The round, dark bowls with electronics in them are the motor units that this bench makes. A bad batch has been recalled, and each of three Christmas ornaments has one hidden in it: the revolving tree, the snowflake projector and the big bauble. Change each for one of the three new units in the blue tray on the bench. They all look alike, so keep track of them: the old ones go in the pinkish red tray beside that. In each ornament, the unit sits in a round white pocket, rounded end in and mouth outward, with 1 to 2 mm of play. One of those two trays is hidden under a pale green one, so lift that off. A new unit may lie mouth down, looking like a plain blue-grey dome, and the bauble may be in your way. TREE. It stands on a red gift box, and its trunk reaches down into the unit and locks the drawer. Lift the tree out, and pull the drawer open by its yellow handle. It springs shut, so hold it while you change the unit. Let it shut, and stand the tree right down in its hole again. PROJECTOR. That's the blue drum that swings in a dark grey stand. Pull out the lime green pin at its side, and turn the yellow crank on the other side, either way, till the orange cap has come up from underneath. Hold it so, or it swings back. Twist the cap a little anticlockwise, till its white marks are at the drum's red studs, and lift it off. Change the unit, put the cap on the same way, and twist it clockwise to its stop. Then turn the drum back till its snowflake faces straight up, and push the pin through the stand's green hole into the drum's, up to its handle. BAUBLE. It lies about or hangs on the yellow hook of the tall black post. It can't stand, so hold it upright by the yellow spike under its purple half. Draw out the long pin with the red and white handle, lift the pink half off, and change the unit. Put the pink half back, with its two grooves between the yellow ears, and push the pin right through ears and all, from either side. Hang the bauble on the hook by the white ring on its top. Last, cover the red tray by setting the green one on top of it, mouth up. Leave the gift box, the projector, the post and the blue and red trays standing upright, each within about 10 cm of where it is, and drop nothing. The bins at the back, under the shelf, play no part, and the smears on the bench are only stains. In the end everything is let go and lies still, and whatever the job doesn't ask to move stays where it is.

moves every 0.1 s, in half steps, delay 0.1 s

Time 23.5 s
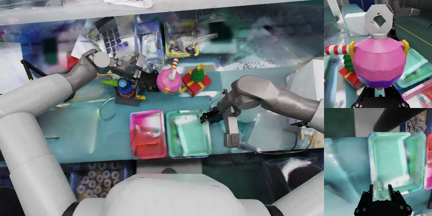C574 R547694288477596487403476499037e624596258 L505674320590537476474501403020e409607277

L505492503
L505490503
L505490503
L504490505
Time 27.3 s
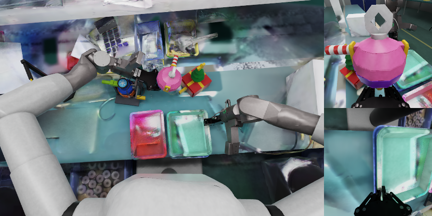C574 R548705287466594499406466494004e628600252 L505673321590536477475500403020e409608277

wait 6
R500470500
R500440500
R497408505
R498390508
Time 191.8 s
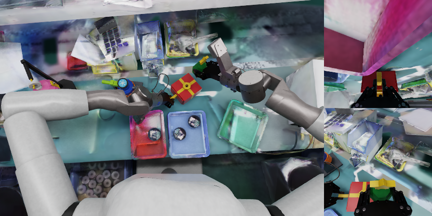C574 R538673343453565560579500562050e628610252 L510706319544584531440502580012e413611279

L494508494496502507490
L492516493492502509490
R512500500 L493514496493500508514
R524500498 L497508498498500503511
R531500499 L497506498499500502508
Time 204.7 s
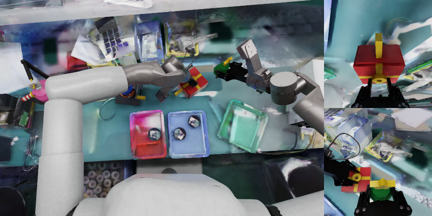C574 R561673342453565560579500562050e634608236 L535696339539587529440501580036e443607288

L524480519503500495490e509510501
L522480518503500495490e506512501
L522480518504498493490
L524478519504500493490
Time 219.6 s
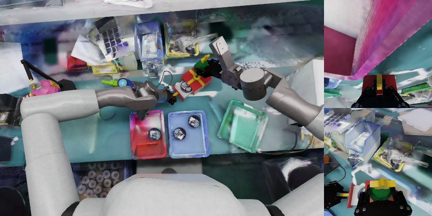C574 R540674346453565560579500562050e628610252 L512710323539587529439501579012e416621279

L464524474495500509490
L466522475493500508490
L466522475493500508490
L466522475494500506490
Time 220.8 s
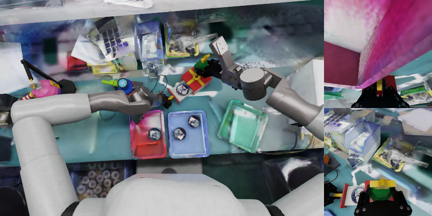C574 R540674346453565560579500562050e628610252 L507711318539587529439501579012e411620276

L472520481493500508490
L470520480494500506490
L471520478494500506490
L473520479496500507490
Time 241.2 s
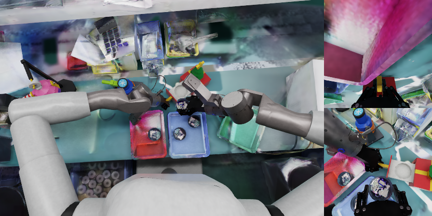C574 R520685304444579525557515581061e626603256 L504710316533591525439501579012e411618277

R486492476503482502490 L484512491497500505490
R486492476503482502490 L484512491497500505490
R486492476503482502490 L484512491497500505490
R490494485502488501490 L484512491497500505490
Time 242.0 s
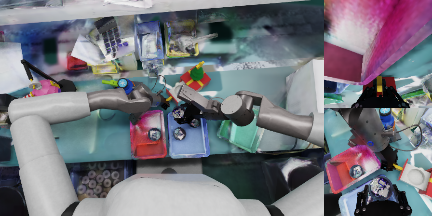C574 R516683294438577514537513592061e626602256 L504710316533591525439501579012e411618277

R481494477503486502490 L484512491497500505490
R483496478503486502490 L484512491497500505490
R480496479504486500490 L484512491497500505490
R478496478503486499490 L484512491497500505490
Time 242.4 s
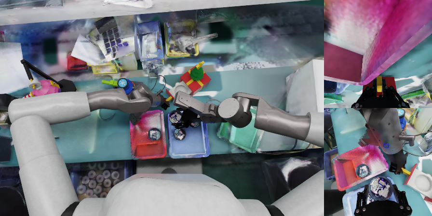C574 R512683290436576510528511595061e625602257 L504710316533591525439501579012e411618277

R479496476503484499490 L484512491497500505490
R481496477504484500490 L484512491497500505490
R482496483503488502490 L484512491497500505490
R481498482503490499490 L484512491497500505490
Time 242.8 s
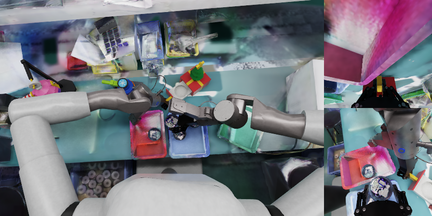C574 R509683285436576505518509598061e622601260 L504710316533591525439501579012e411618277

R479500481503490499490 L484512491497500505490
R476500477503488499490 L484512491497500505490
R475498479503488499490 L484512491497500505490
R475498479503488499490 L484512491497500505490
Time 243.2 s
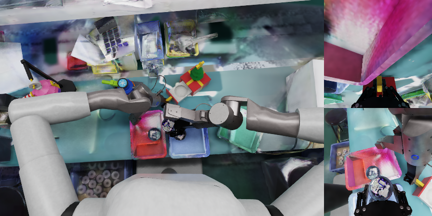C574 R505683281436577501511507599061e620601264 L504710316533591525439501579012e411618277

R477500480504488500490 L484512491497500505490
R480500483504490500490 L484512491497500505490
R480500483503490499490 L484512491497500505490
R475500483503490499490 L484512491497500505490
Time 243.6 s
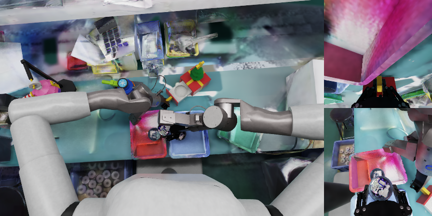C574 R501684277436577498503505600061e616601268 L504710316533591525439501579012e411618277

R475502483504490498490 L484512491497500505490
R475502483502490497490 L484512491497500505490
R473502482501490498490 L484512491497500505490
R474502485503490499490 L484512491497500505490
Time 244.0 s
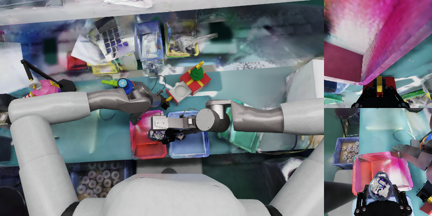C574 R497685274438578495497504600061e612601272 L504710316533591525439501579012e411618277

R475502483504492498490 L484512491497500505490
R478502487504492498490 L484512491497500505490
R476504486501492498490 L484512491497500505490
R477506489502494497490 L484512491497500505490
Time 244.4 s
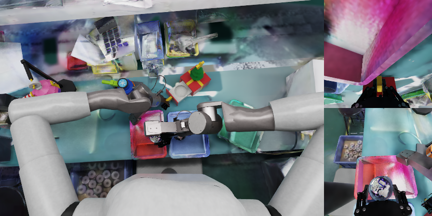C574 R492686271440579493491502600061e606601276 L504710316533591525439501579012e411618277

R473506487502494497490 L484512491497500505490
R471506486502492497490 L484512491497500505490
R473506487502494497490 L484512491497500505490
R473506487502494497490 L484512491497500505490
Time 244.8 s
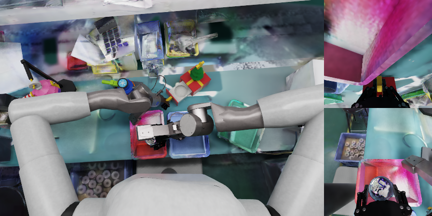C574 R487687268442581491487501599061e599602280 L504710316533591525439501579012e411618277

R473506487502492497490 L484512491497500505490
R477506489502494497490 L484512491497500505490
R477510491 L484512491497500505490
R479516492500498496490 L484512491497500505490
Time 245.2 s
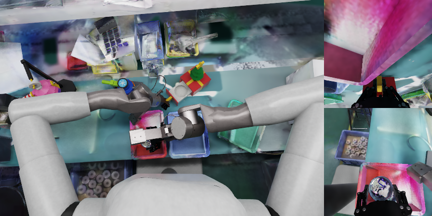C574 R482689266445583490483501599061e592603284 L504710316533591525439501579012e411618277

R479518492501498494490 L484512491497500505490
R476518493501498494490 L484512491497500505490
R477518491501498494490 L484512491497500505490
R476518493501498494490 L484512491497500505490
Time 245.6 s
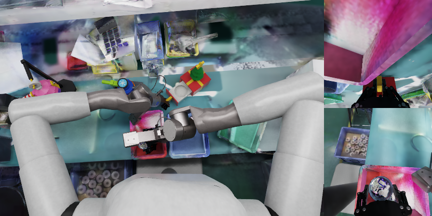C574 R479693265448585490482501598061e586605286 L504710316533591525439501579012e411618277

R477516491500498496490 L484512491497500505490
R482512494 L484512491497500505490
R492514498 L484512491497500505490
R498518499 L484512491497500505490
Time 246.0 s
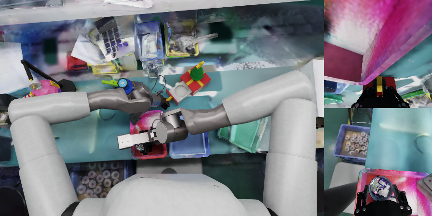C574 R475697263451587490481501598061e579607288 L504710316533591525439501579012e411618277

R498520499 L484512491497500505490
R498516499 L484512491497500505490
R497514501 L484512491497500505490
R499514502 L484512491497500505490
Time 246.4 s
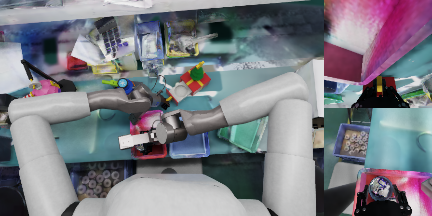C574 R475701263451587490481501598061e578609288 L504710316533591525439501579012e411618277

R500510500 L484512491497500505490
R498508499 L484512491497500505490
R497508501 L484512491497500505490
R497510501 L484512491497500505490
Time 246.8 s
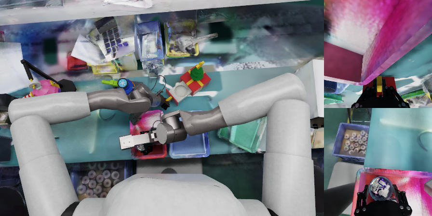C574 R475703263451587490481501598061e578610288 L504710316533591525439501579012e411618277

R498508499 L484512491497500505490
R498506499 L484512491497500505490
R497506501 L484512491497500505490
R499506502 L484512491497500505490
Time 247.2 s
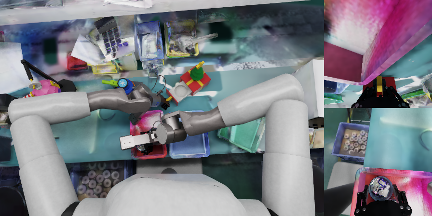C574 R475705263451587490481501598061e577611288 L504710316533591525439501579012e411618277

R500506500 L484512491497500505490
R498506499 L484512491497500505490
R497506501 L484512491497500505490
R497506501 L484512491497500505490
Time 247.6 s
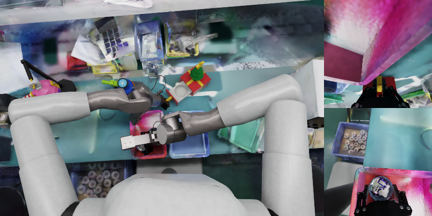C574 R475706263451587490481501598061e577612288 L504710316533591525439501579012e411618277

R497506501 L484512491497500505490
R498504499 L484512491497500505490
R500504500 L484512491497500505490
R499504502 L484512491497500505490
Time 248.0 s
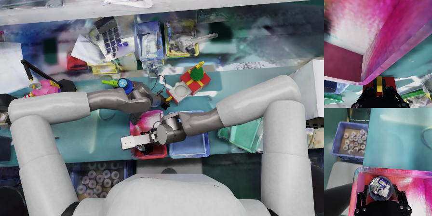C574 R475708263451587489481501598061e576613288 L504710316533591525439501579012e411618277

R499502502501500498514 L484512491497500505490
R497500501501500498510 L484512491497500505490
R497498501500500500508 L484512491497500505490
R497498501 L485512489497500505490
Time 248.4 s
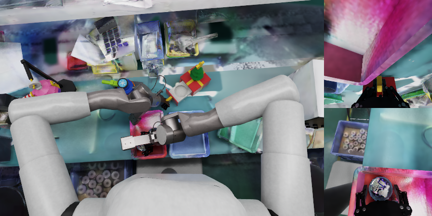C574 R475708263452587490481501598068e576613288 L504710316533591525439501579012e411618277

L484512491497500505490
L484512491495500504490
L484512491495500504490
L484512491497500505490
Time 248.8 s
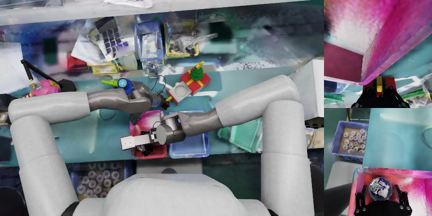C574 R475708263452587490481501598069e576613288 L504710316533591525439501579012e411618277

L485512489497500505490
L485512489497500505490
L484512491497500505490
L484512491495500504490
L485512489495500504490
L485512489497500505490
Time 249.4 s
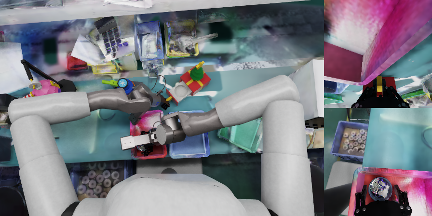C574 R475708263452587490481501598069e576613288 L504710316533591525439501579012e411618277

L485512489497500505490
L485512489497500505490
R500482500 L484512491495500504490
R500464500 L485512489495500504490
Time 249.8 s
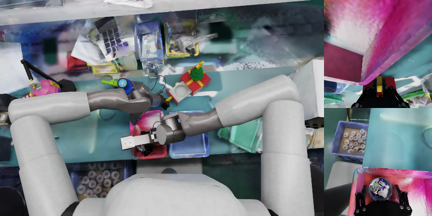C574 R475708263452587489481501598069e576612288 L504710316533591525439501579012e411618277

R498454503 L485512489497500505490
R500454504 L485512489497500505490
R501428503 L485512489497500505490
R501400503 L484512491495500504490
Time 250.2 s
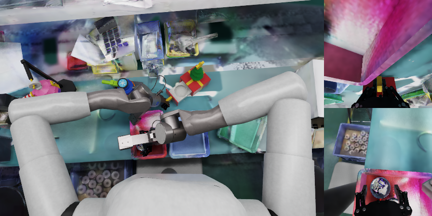C574 R475699263452587489481502598069e577607288 L504710316533591525439501579012e411618277

R497430505 L484512491495500504490
R499476506 L485512489497500505490
L485512489497500505490
L485512489497500505490
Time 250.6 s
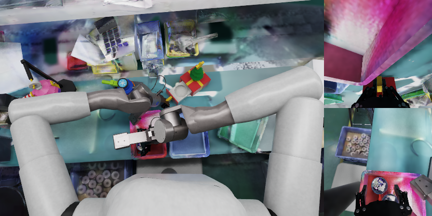C574 R475688263451587490481501598069e580601287 L504710316533591525439501579012e411618277

L484512491
L484512491
L485512489
L485512489
L484512491
L484512491
R511506504502496497500e500494500 L484512491
R542520515510488487500e504476498 L485512489
R585536533516480477500e511454493 L485512489
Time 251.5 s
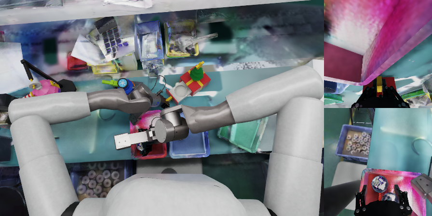C574 R477689264454588490478500598069e580599287 L504710316533591525439501579012e411618277

R624542549518476464500e517438487 L484512491
R655538567519478455500e520428482 L484512491
R669526575519480451500e520426477 L484512491
R665512575518484453500e517434475 L485512489
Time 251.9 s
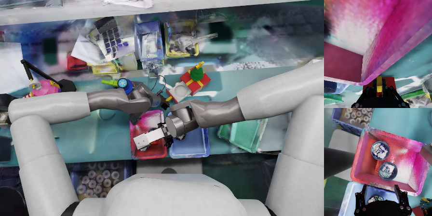C574 R504697273481598495461497592069e583588284 L504710316533591525439501579012e411618277

R636498561515490462500e516446477 L485512489
R586494539509496477500e510466483 L484512491
R534496517503500490500e504486493 L484512491
R506498506 L484512491
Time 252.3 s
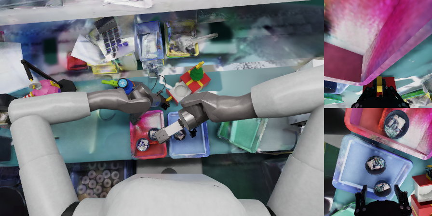C574 R527698283504600502455500589069e586579281 L504710316533591525439501579012e411618277

L485512489
L485512489
L484512491
L484512491
L484512491
L485512489
L485512489
R513506505504494493500e496502502 L484512491
R542516524510482478500e481508510 L484512491
R560522537516476468500e469514514 L484512491
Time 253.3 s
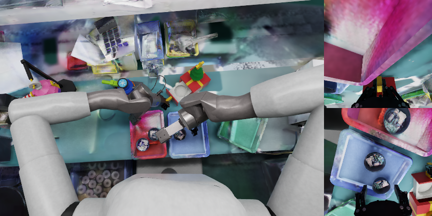C574 R530698286509599506451499587069e585579281 L504710316533591525439501579012e411618277

R546518532513482473500e472514512 L485512489
R520510509505492487500e487508506 L485512489
R505504499 L484512491
R502502497 L484512491
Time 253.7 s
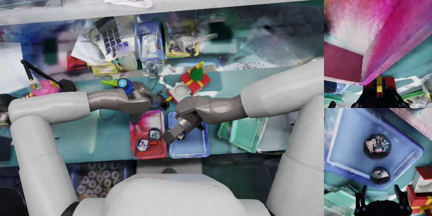C574 R537700291522596515442500582069e581581283 L504710316533591525439501579012e411618277

L484512491
L485512489
L485512489
L484512491
L484512491
L484512491
R500508500497500501500 L485512489
R499514502 L485512489
R499514502498502499500 L484512491
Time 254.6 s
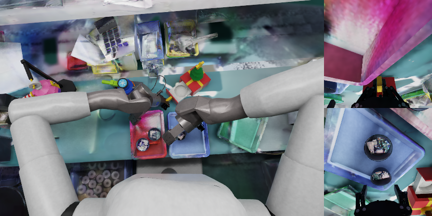C574 R537702291522597514442501582069e581582283 L504710316533591525439501579012e411618277

R498510499 L484512491
R500510500e509520505 L484512491
R500512500e511522504 L485512489
R498512499 L485512489
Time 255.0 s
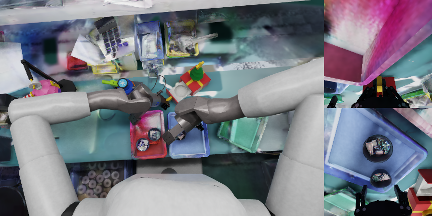C574 R537703291522596514442501582069e580584284 L504710316533591525439501579012e411618277

R498510499 L484512491
R499508502 L484512491
R500508500 L484512491
R499508502 L485512489
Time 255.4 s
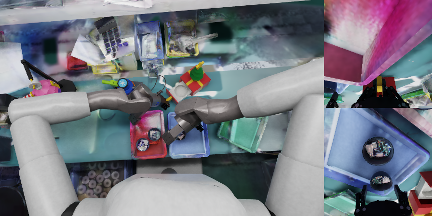C574 R537706291522597513443502582069e581587285 L504710316533591525439501579012e411618277

R500508500e511518502 L485512489
R501506503e512520503 L484512491
R499508497 L484512491
R498506499 L484512491
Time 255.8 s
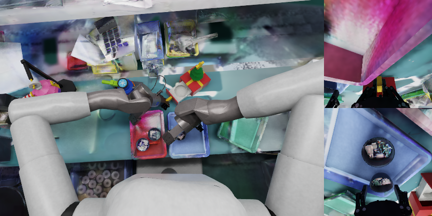C574 R537707291522596514442502582069e582590285 L504710316533591525439501579012e411618277

R499506502 L485512489
R498506503 L485512489
R499508502 L484512491
R500508500 L484512491
